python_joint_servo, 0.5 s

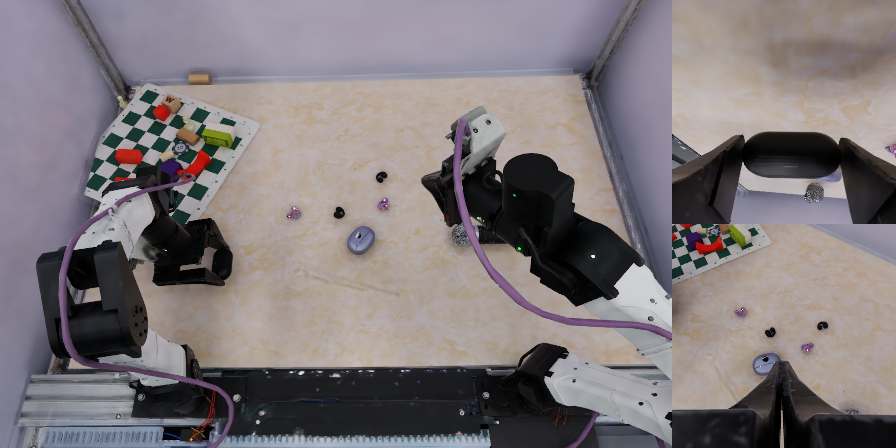R joints 43 52 62 -25 6 2, 252 -104 327, 77 58 -28, 59 -81 -3, 0. L joints 9 89 55 -61 13 -81, 238 272 60, -7 -23 -97, 100 0 -7, 69. Camera -156 10 960, 47 3 -88, 0 -100 -4
right.servo_j([0.745, 0.901, 1.088, -0.443, 0.112, 0.041])
right.gripper.move(0.000)
left.servo_j([0.157, 1.549, 0.960, -1.071, 0.226, -1.416])
left.gripper.move(0.069)

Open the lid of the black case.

right.servo_j([0.908, 1.153, 1.222, -0.549, 0.111, 0.074])
left.servo_j([0.016, 1.628, 1.048, -1.167, 0.485, -1.307])
left.gripper.move(0.028)
